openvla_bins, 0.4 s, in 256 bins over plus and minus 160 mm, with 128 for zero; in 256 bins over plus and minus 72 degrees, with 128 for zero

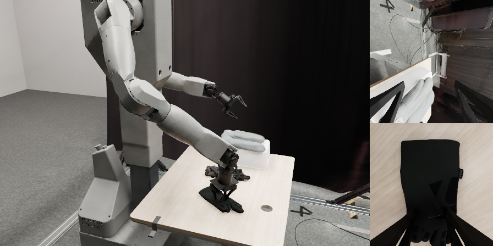R 155 319 1429, -9 88 47, 84 -19 51, 52. L 323 -66 1958, 80 60 -7, 50 -73 -46, 89. Base. Camera 813, 0 -94 -34

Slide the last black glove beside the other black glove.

127 124 137 125 106 120 148 128 128 128 128 128 128 254 128 128 128
